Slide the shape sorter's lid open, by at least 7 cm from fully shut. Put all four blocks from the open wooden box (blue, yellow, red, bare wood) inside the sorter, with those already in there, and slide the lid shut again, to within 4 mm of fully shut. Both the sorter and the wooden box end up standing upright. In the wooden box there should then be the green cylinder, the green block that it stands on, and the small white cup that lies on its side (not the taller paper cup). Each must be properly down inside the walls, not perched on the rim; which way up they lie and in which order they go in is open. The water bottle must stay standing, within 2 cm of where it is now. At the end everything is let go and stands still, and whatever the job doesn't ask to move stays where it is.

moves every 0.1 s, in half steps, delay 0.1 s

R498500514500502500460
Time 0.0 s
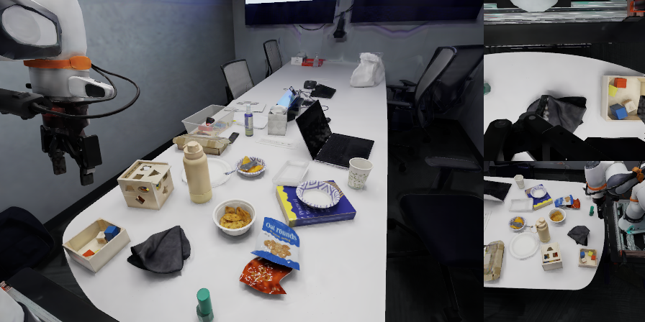C532 R410571348486596475412499547086e391469256

R497500527501506498460
R490502566502514496460
R484502600502524495460
R477506636503538493460
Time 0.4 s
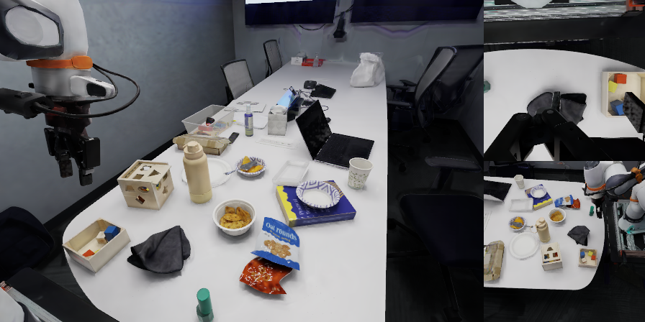C532 R410571356487597478415500552050e392467262

R471512658501546492460
R471520669501556492460
R472526671501560492464
R475536669503564493474
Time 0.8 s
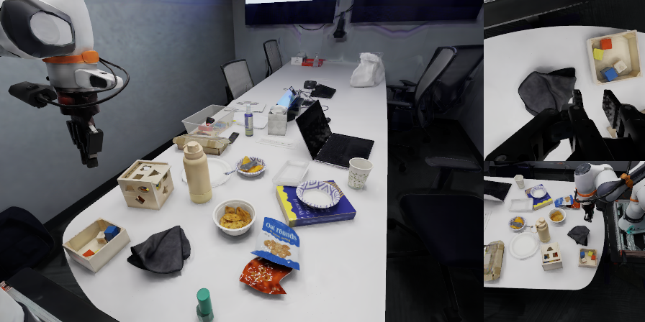C532 R406573378489598485431503572012e396463279

R475540664503566493483
R477550660504568491493
R478556657504570491500
R483566652503568488500
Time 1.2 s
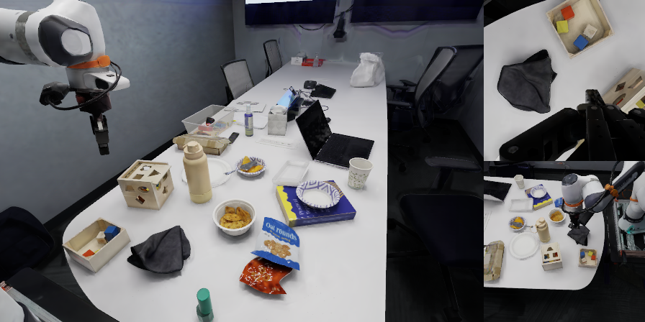C532 R402579397489599491456503590000e400463296

R484574648504568486500
R486584645504566486500
R485592642504564486500
R482600639505558489500
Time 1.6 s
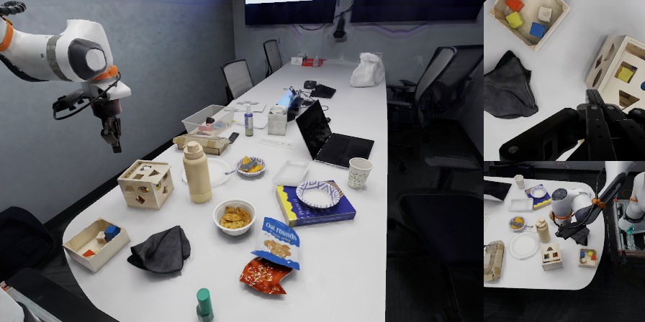C532 R399592419495600497491503600000e407468317

R481604636504554491500
R485596622503544493500
R491588610503536493500
R496564588502526495500
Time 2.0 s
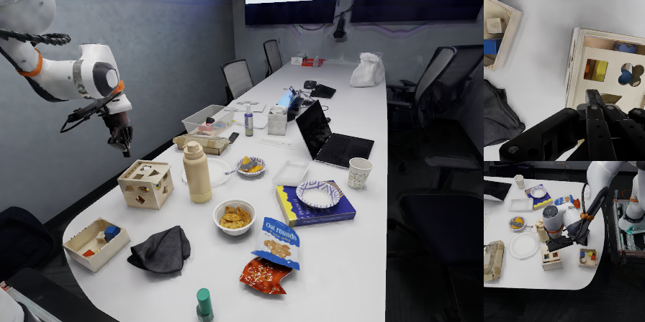C532 R396606434498600499513501599000e411477333

R499544567502518495500
R501522547502512495500
R506508531502508495500
R506500520502504495500
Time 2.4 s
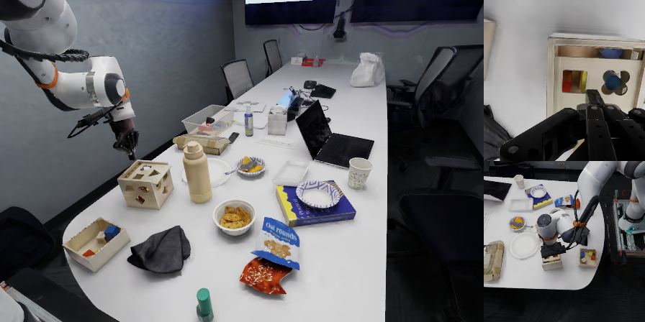C532 R395610440498600499518501598000e411482340

R508498512
R507498510
R504500506
R503502503
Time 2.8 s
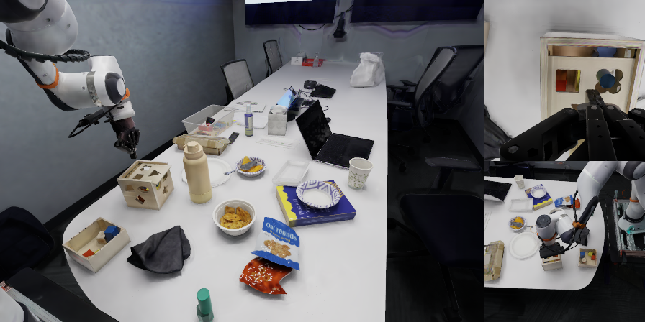C532 R396610441500600500519500598000e411482340

hold
hold
hold
hold
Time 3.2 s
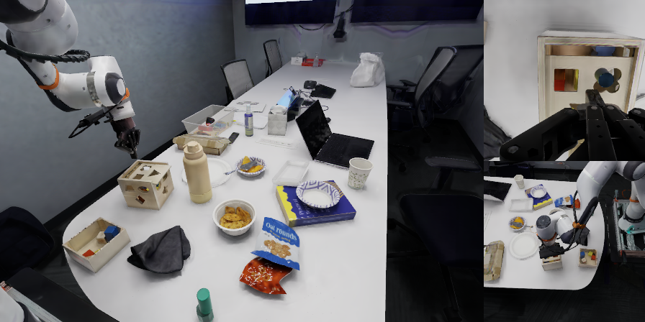C532 R396610441501600500519500598000e411482341

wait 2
R500506489
R501514478499502502500
R499540467
R500562456500504500500
R499574467
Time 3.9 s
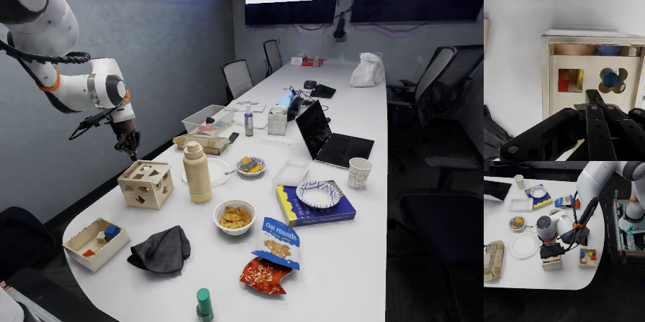C532 R397614438501600499520501598000e411483341

R499578478
R499562488
R498546495
R498526499
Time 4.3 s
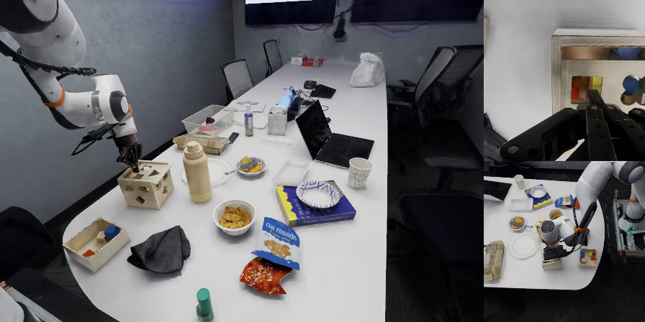C532 R397624436501600498521502598000e411486344

R498510499
hold
hold
hold
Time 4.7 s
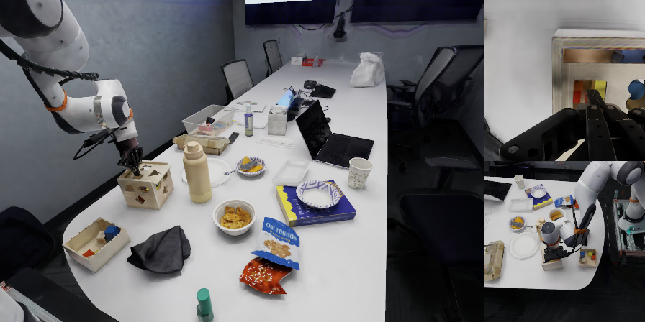C532 R396626436501600498521501598000e411487345

hold
R501506498
R501516494
R501522494
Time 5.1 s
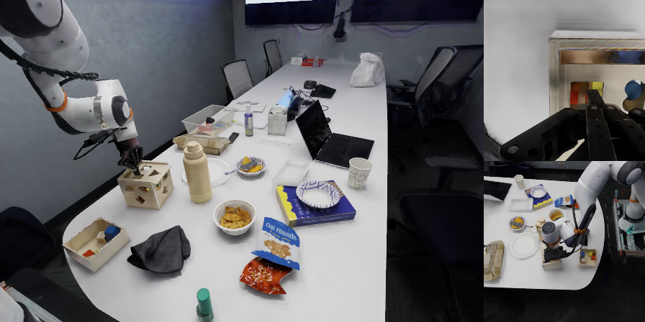C532 R397626436501600500521500598000e411487346

R501526494
R507522494
R516514494
R527508493
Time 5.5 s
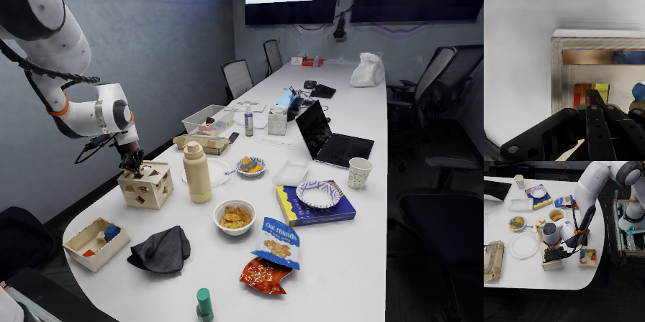C532 R397629435501600500521500598000e411488346

R537502490
R543502486
R549500484
R547498484
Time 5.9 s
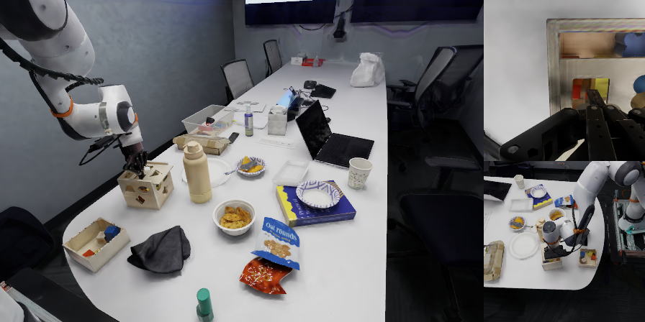C532 R402630435501600500523500597000e412488346

R540496483
R525484487
R514474489
R487458501
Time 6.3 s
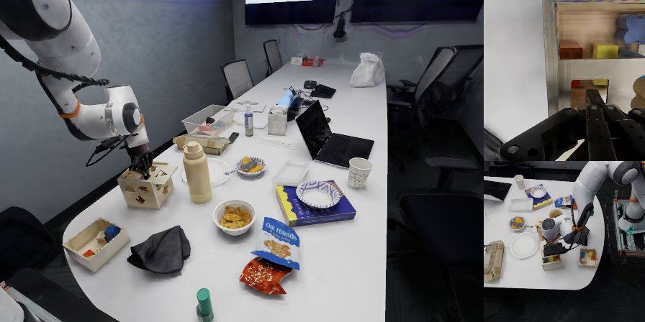C532 R406630435502600501524499597000e413488346

R463446510
R436456520498496504500
R416470526497496503500
R428484518494500504500
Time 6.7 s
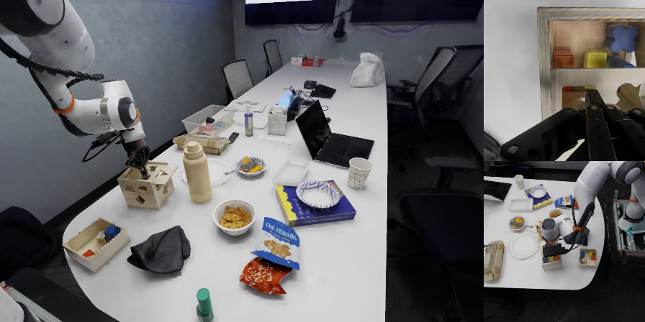C532 R398625439502600503521496598000e411487345

R438510516492500503500
R451532516492502503500
R468542512492502503500
R481542509492502503500
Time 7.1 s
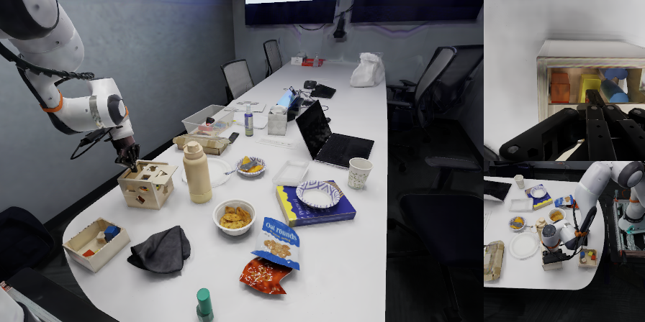C532 R391626440501600502520497598000e408489347

R494528508495502502500
R499514506
R515504507
R528500506
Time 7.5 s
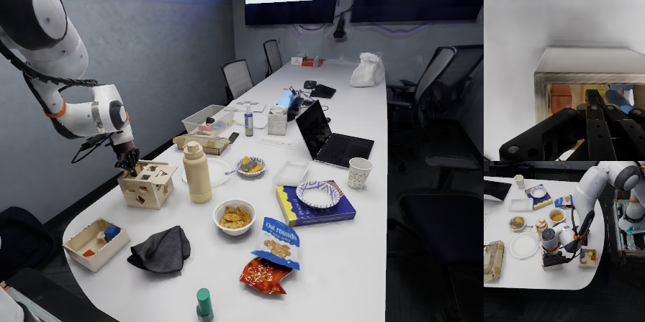C532 R391630441501600501521499598000e408491349

R541500505
R547500503
R543498502
R539498502497496503500
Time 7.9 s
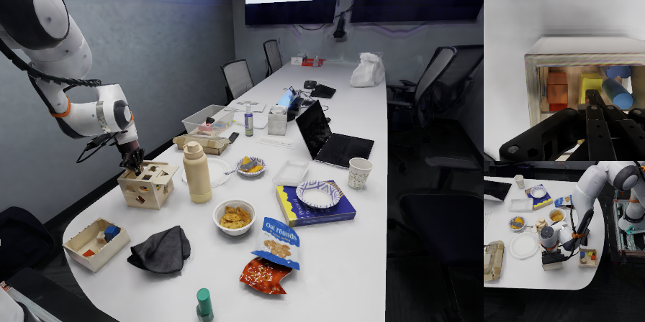C532 R396630441502600501523498597000e409492349

R534498502497496503500
R528498501496496505500
R526498501496496505500
R524498500496496505500
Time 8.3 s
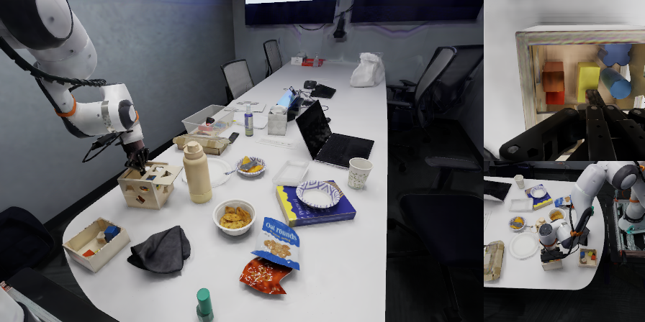C532 R401630442502600501524498597000e411492349

R524498500496496505500
R522498499496494505500
R516498498496494505500
R512498499496496505500
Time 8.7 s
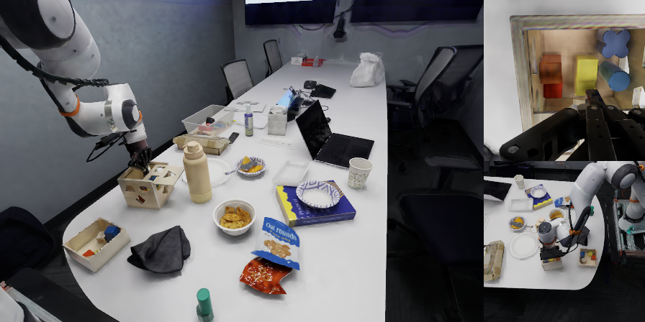C532 R403630442502600501523498597000e412492349

R507498499496496505500
R505498498496496505500
R505498498496496505500
R505498498496496505500
R503498497496496505500
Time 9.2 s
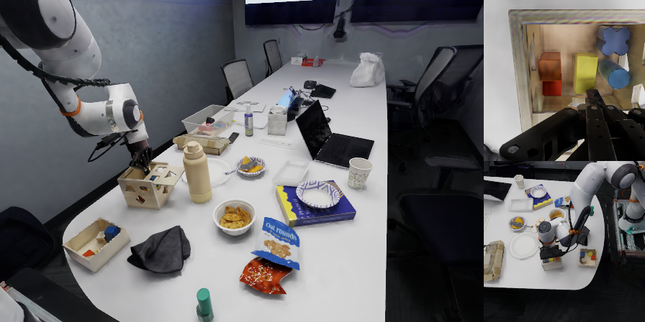C532 R404630442502600501522498597000e412492349

hold
hold
R494502499
R494502499
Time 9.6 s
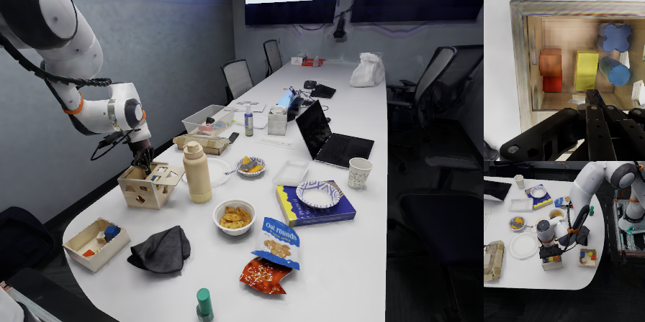C532 R405630441501600500521500598000e413492349

R493502501
R493502501
R496500500
hold
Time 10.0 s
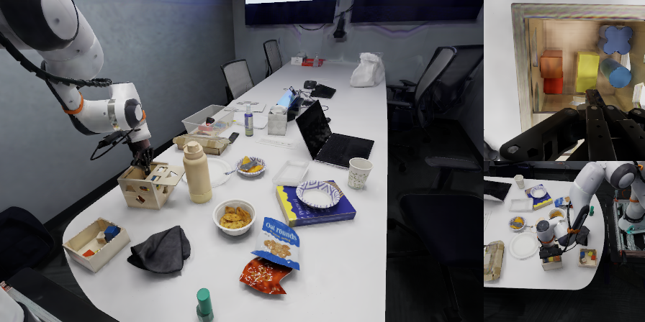C532 R404630441500600499521501598000e413492349

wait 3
R499488502
R497476501
R496450498
R496428494500496500500
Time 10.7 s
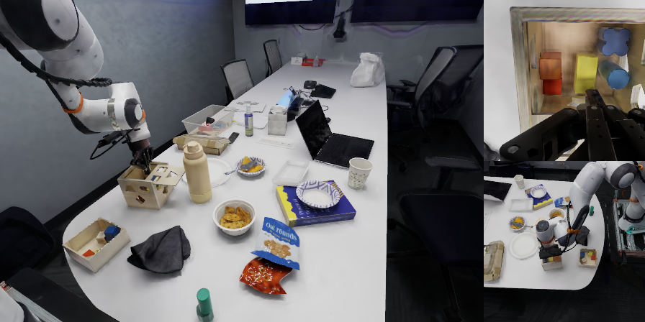C532 R403628443500600500521501598000e413490348

R493420473499484502500
R491424452498476504500
R483444416496460505540
R479462390495448506540
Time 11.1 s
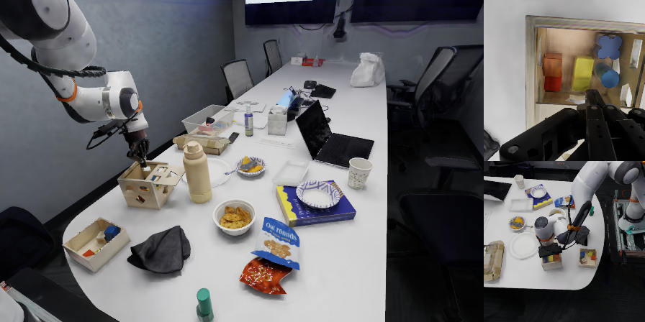C532 R401619440497600499511501599003e413486344

R475480373494438508539
R475488369493434510530
R477496374494432508520
R480500382496430509512
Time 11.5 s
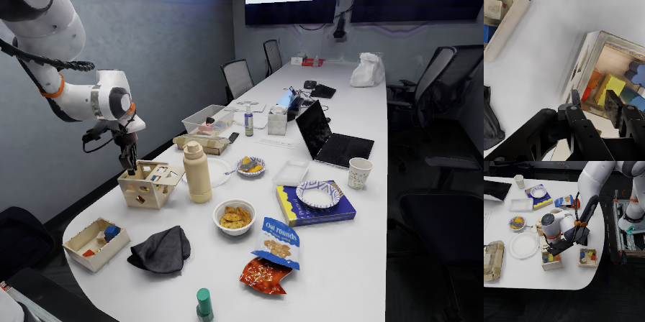C532 R396618424492599492478506597039e414481338

R481506386498430510500
R483510392498430510500
R484512399498432510500
R486514404498434510500
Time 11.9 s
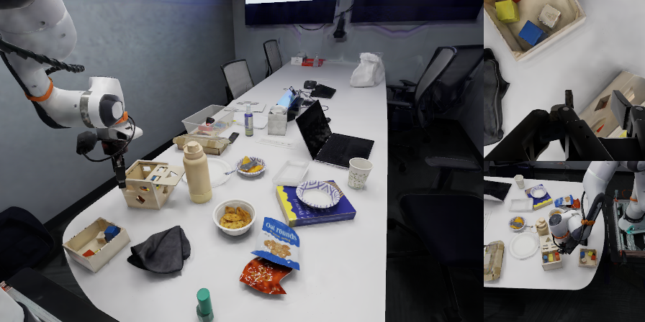C532 R392621409489598484444507582042e415478334

R487516411500438509500
R490518415500442509500
R491520422501446507500
R491524426502450505500
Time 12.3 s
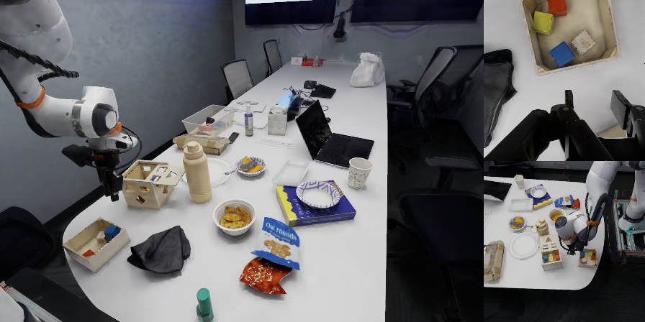C532 R388625397488597477421505561042e416477333

R493528433505454504500
R495532437505456504500
R498542445505460502500
R500550450505462502500
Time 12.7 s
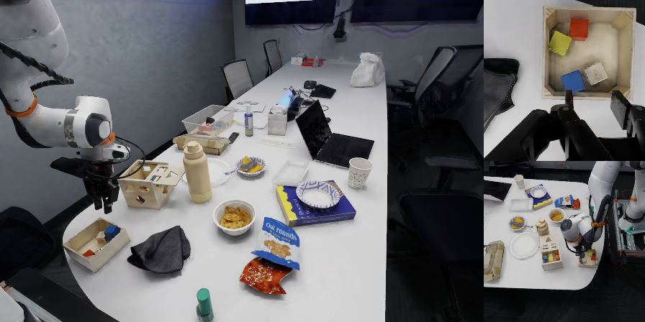C532 R385629387489595472409501542042e416478333

R502562466506470501500
R503572479506476501500
R506566492507484499500
R509558500505490498500
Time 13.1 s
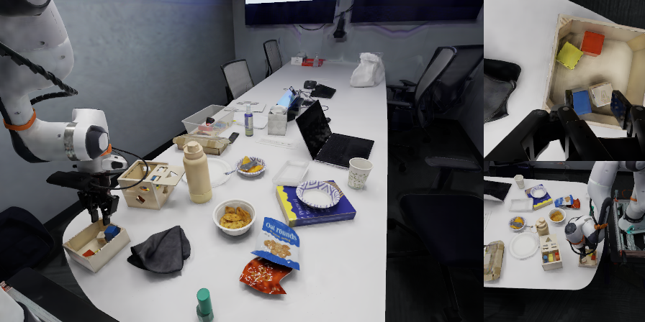C532 R385638382490595471405499531042e417481337

R509540504506494496500
R509524510506494496500
R510512513509496495500
R510508511509496495500
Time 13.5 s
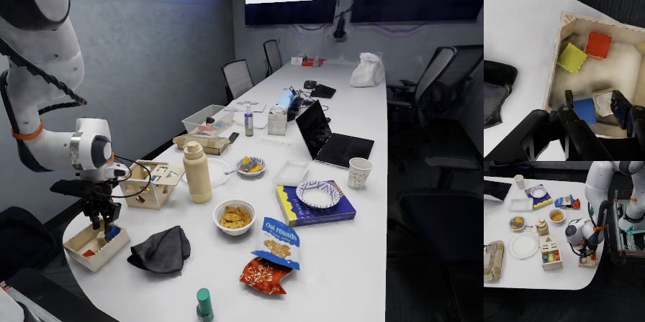C532 R384641382489595470405499530042e418483340

R511508509509496495500
R512508508507496494500
R509506504506498496500
R504504500
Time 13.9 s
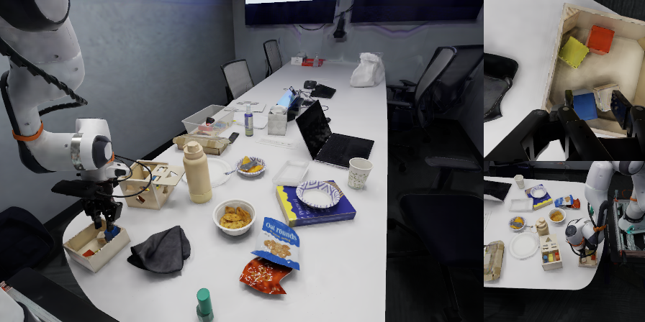C532 R386642383491596472404499528042e418483340

hold
R500500496
R500498496
hold
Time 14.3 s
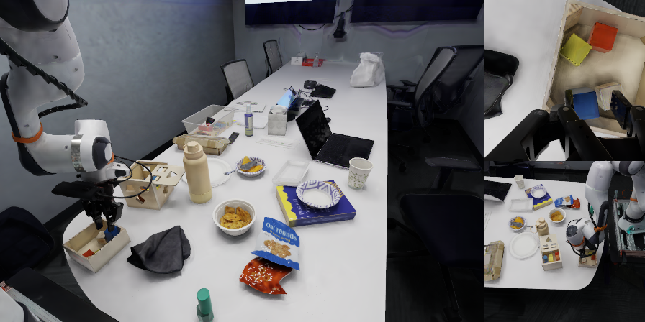C532 R386642383491596473404499528042e417483340

hold
hold
hold
hold
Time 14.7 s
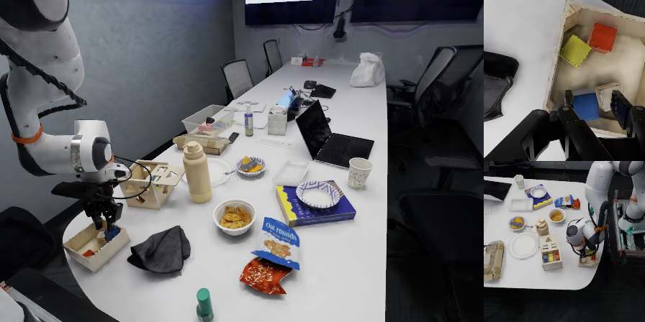C532 R386642383491596473404499529042e417483340

hold
R502496501501496498500
R502496501501492498500
R502498501501488498500
R503498499503484499500
R504498500503484499500
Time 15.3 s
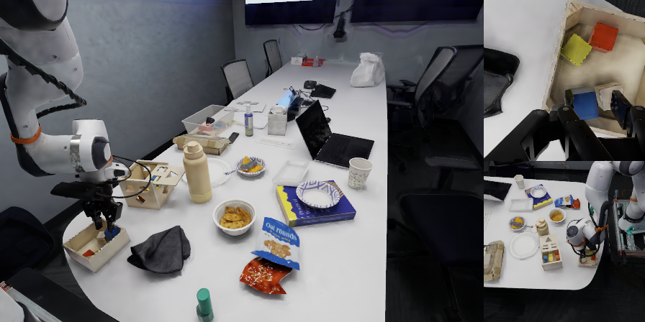C532 R386642383493596474403500525042e417483340

R504498500502486501500
R506498501500490500500
R506500501500492500500
R507500499499492502500
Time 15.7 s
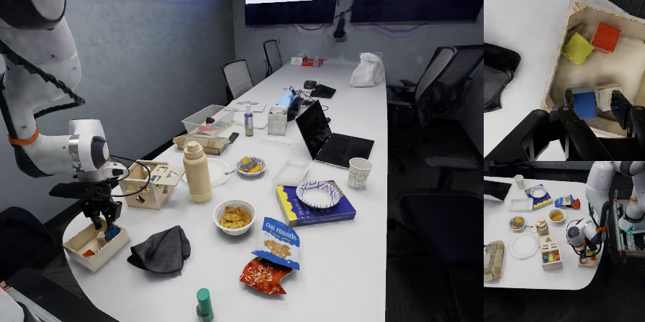C532 R385642383495597475402501521042e417483340

R507500499499494502500
R506500501
R504500500
hold
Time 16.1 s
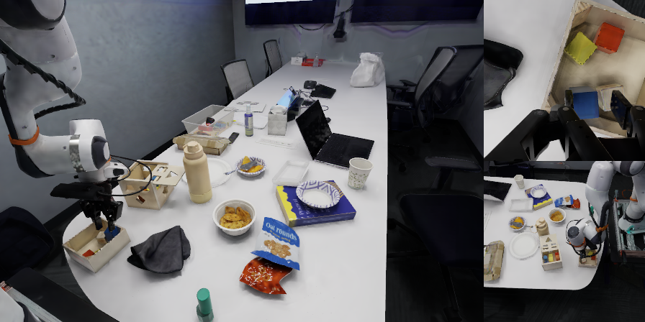C532 R386642383495597474402500519042e417483340

hold
hold
hold
hold
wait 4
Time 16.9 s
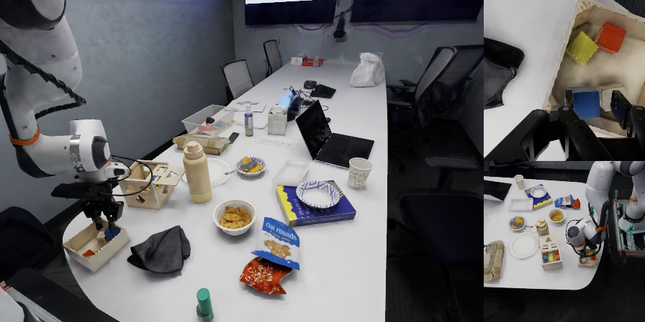C532 R386642383495597474402500519042e417483340

R498506499
R498512499
R498518499
R498520499
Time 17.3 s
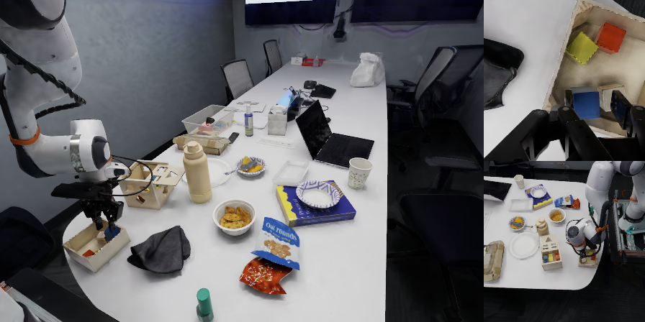C532 R387642383495596474402500519042e416483340

R496524500
R495530502
R493532501
R493528506
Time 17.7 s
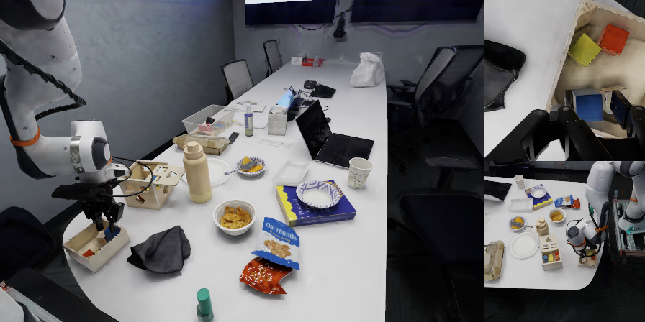C532 R387644382496596473402501519042e416484341

R492524508
R493522510
R492520512
R492520512
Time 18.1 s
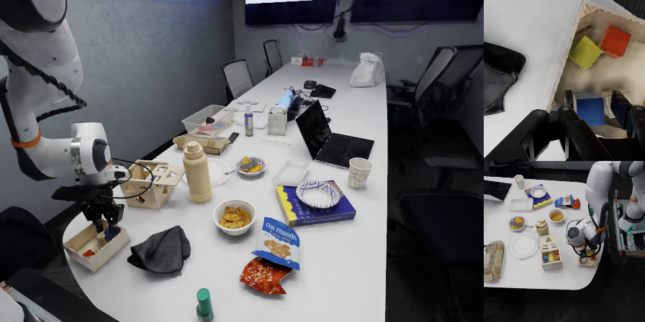C532 R387645382495596473402500519042e416485342

R494518508
R498514505
R500508504
hold
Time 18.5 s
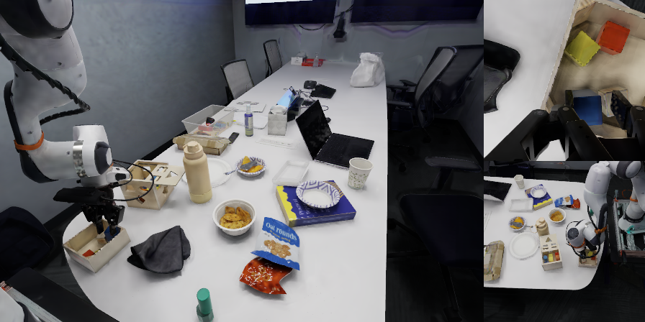C532 R386647383494596474402499518042e417486343

hold
R500496500
R501496498
R501496498
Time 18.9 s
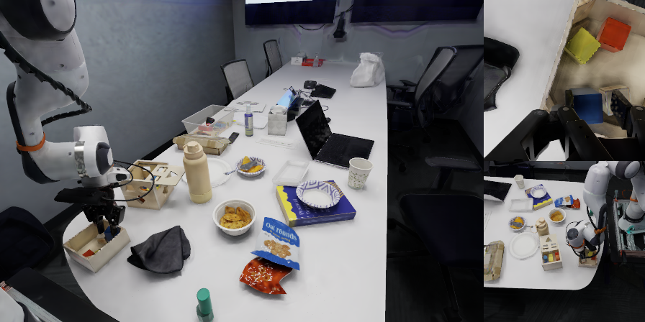C532 R386647383495596474402500519042e417487344

R501496498
R501496498
R501496498
R501496498
R501496498
R501496498500498500460
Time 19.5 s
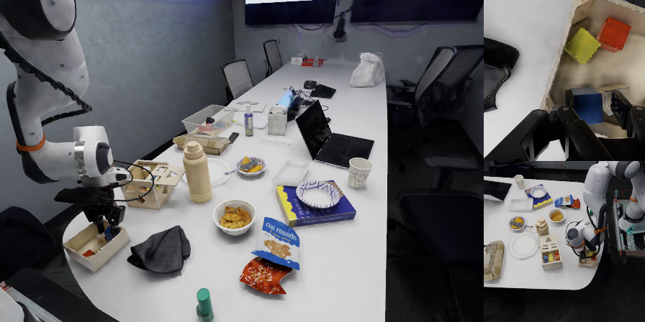C532 R386647383495596474402500519041e417487344

R501496498500498500460
R501496498500500500461
R501496498500500500471
R499496497500500500472
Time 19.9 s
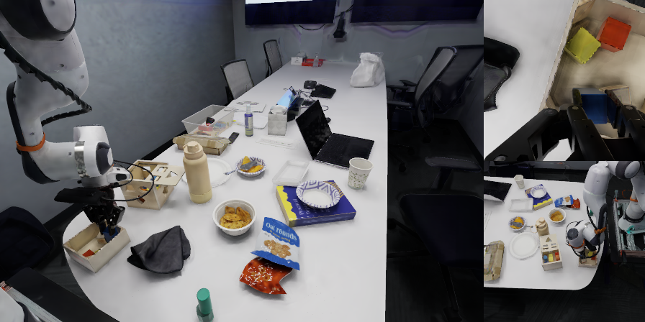C532 R386647383495596474402500519028e417487344

R499496497500500500472
R500496496500500500472
R500498496
R500498496
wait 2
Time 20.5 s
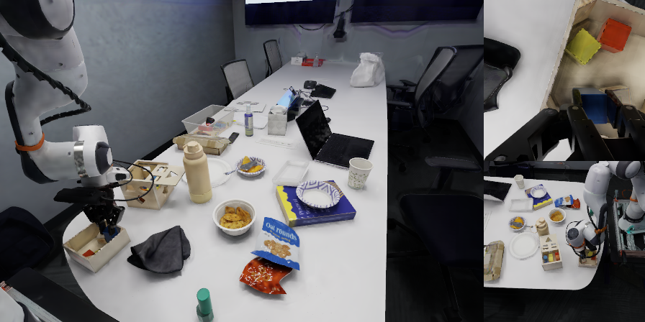C532 R386647383495596474402500519028e417486343

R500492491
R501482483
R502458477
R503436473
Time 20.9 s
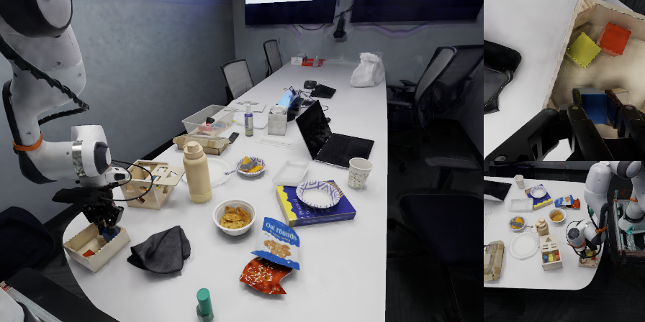C532 R386644381495597474402500519028e416483340

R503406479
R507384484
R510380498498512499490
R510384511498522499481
